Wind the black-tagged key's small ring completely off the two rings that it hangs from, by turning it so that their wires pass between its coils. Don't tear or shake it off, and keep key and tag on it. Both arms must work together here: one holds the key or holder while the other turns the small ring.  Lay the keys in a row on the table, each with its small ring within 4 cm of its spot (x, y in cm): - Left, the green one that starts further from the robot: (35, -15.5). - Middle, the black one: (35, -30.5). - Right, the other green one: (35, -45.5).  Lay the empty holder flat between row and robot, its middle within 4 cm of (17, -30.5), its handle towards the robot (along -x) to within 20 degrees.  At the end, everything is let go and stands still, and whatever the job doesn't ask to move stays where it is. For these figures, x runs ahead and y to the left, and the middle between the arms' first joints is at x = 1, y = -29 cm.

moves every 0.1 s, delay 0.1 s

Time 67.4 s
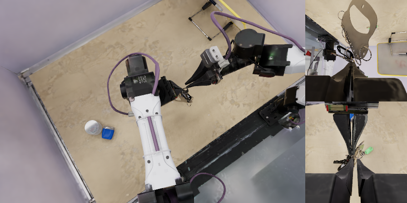C576 R529649304409526467466499594007 L525655299550585518463502593002

R499508493498498500500 L502504499504500487499
R499509493497498499500 L503504499505500484499
R499509493497498499500 L505501501508501480499
R499508493498498499500 L506499502511501477499
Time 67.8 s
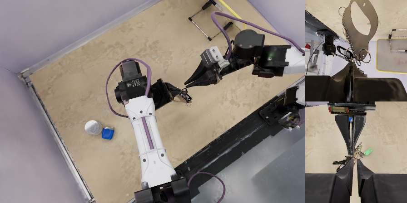C576 R529649304409525467466498594007 L524657299559578520462505592002

R500505494 L506498502513501474499
R499501496 L506498502513501473499
R499499499 L506496503514502472499
L506496504514502471499
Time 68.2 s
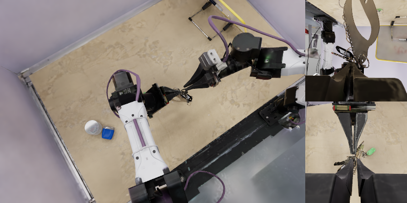C576 R529651302410526465464500593007 L524658298572564527461505592002

L506497503511502478499
L505496502508501485499
L505493501505501491499
L504494501503500494499
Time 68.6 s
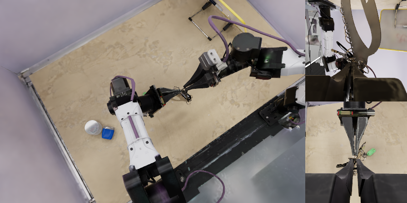C576 R528651302410525465464500593007 L525658300583546532463502593002

L503497499501500495499
L503499499500500496499
L503499498500500496499
L502500499
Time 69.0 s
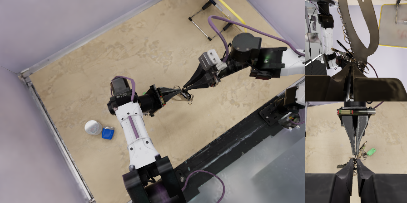C576 R528651302410525465464500593007 L525657300584543533463501593002

hold
hold
hold
hold
